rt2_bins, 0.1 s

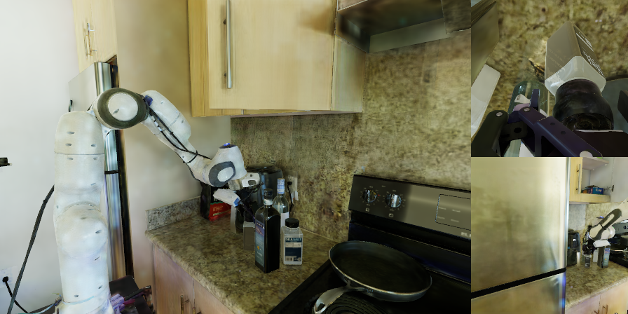R 603 -15 135, 31 -1 -95, 3 100 0, 81. Camera -38 -734 546, 61 78 -14, 78 -62 -1

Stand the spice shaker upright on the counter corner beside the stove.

0 128 128 128 128 128 128 17
